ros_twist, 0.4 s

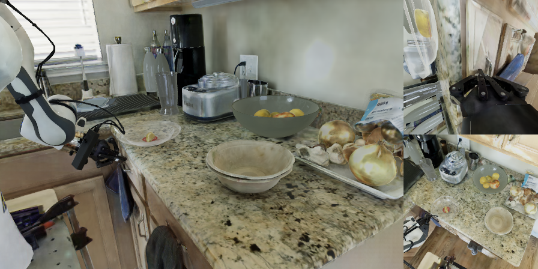R 382 475 -85, 82 -8 -57, -57 5 -82, 0. Camera 108 -485 360, 52 78 -36, 82 -57 -5

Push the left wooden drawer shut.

twist: {linear: {x: 0.000, y: 0.000, z: 0.000}, angular: {x: 0.00, y: 0.00, z: 0.00}}
gripper: {position: 0.000}
